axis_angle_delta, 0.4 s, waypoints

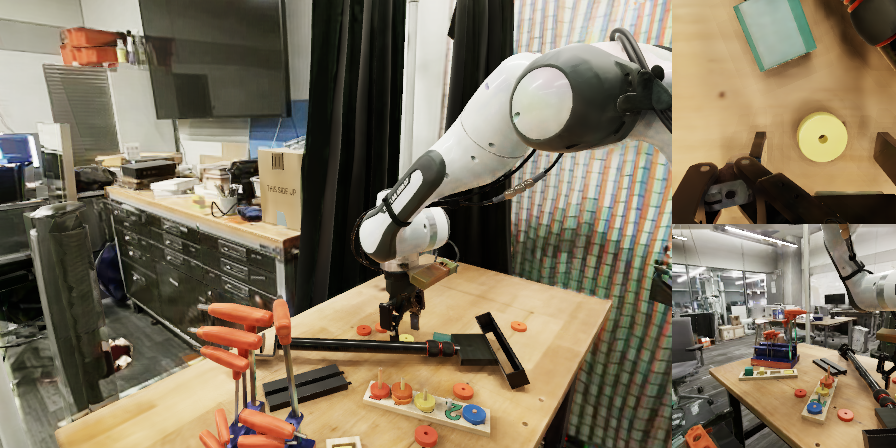R 571 -212 13, -16 0 -99, -2 100 0, 75. Camera 132 450 497, 68 -68 -26, -71 -71 -1

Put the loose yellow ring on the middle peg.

position: 0.0 0.0 0.0; rotation: -0.63 0.74 -0.24 0.1; gripper: 3.4
